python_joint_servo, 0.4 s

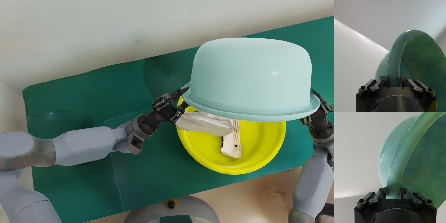R joints -60 66 61 78 -115 -40 85, 417 -396 370, 42 52 74, -37 85 -39, 28. L joints 163 55 -88 -98 10 -43 -77, 432 -68 387, 24 -69 69, -51 -69 -51, 28. Camera 162 13 1085, 30 -2 -95, -7 -100 0
right.servo_j([-1.052, 1.159, 1.061, 1.365, -1.999, -0.702, 1.486])
right.gripper.move(0.028)
left.servo_j([2.839, 0.964, -1.531, -1.702, 0.168, -0.747, -1.340])
left.gripper.move(0.028)

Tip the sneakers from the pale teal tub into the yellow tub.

right.servo_j([-1.054, 1.162, 1.054, 1.362, -2.004, -0.697, 1.482])
right.gripper.move(0.000)
left.servo_j([2.846, 0.965, -1.524, -1.705, 0.164, -0.740, -1.339])
left.gripper.move(0.000)
